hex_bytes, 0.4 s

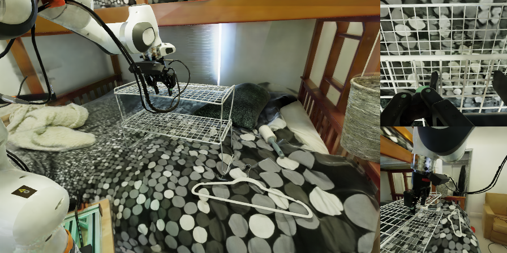R -134 275 816, 10 97 21, -92 1 38, 66. Camera 626, -3 49 87, 100 5 0

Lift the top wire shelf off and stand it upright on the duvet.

7FA8048797FF7F88023FB
